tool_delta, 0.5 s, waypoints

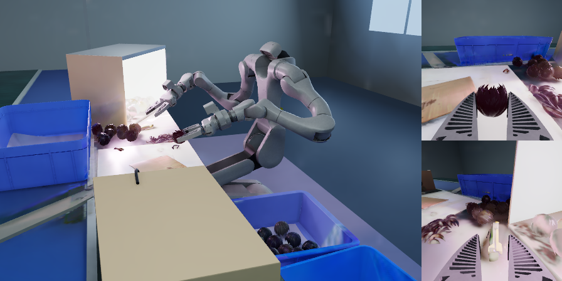R -323 584 2040, -57 40 -72, -78 1 63, 60. L -139 573 1621, -93 34 -14, -15 0 99, 67. Camera 657, 0 34 94, 100 0 0

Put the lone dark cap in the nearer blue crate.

R493502495497500501502 L500500500500500500459
